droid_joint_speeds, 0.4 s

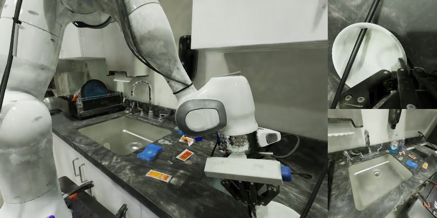R joints -8 20 -45 -137 16 163 -65, 305 -474 48, 1 -27 -96, -2 96 -27, 6. Camera -88 -480 404, 78 56 -27, 58 -81 0

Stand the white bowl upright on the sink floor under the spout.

[0.60, -0.48, -0.58, -0.06, -0.86, -0.29, 0.69, 1.00]
